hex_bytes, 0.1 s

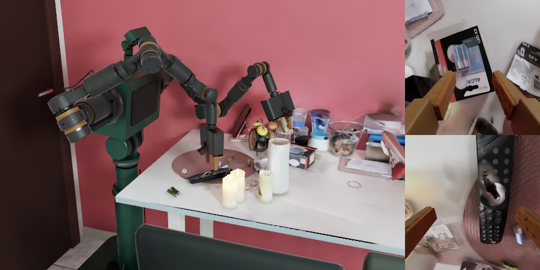R 36 730 1673, 1 100 -2, -37 3 93, 72. L 362 651 1869, 36 89 -26, -77 13 -63, 33. Camera 814, 0 34 94, 100 0 0

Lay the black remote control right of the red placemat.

7F482781B8018017F70008008008008008008008E3
